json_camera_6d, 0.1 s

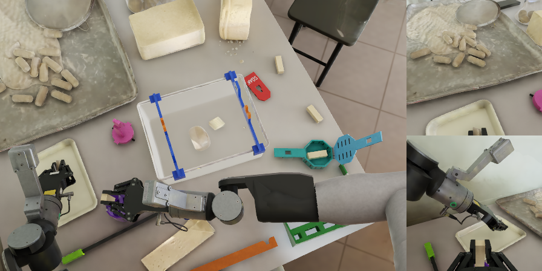R -201 132 853, -98 -5 18, 11 -94 33, 13. L -341 72 951, -14 -50 85, 98 -17 6, 13. Camera 968, 0 -33 -94
{"right": {"position": [-0.201, 0.132, 0.853], "rotation": [-0.153, -0.339, -0.928, 0.105, -0.939, 0.326], "gripper": 0.013}, "left": {"position": [-0.341, 0.072, 0.951], "rotation": [-0.114, -0.847, -0.519, 0.984, -0.169, 0.060], "gripper": 0.013}}

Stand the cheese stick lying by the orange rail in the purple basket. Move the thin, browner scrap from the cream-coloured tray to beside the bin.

{"right": {"position": [-0.201, 0.129, 0.852], "rotation": [-0.150, -0.340, -0.928, 0.108, -0.939, 0.326], "gripper": 0.011}, "left": {"position": [-0.341, 0.072, 0.951], "rotation": [-0.114, -0.847, -0.519, 0.984, -0.169, 0.060], "gripper": 0.007}}
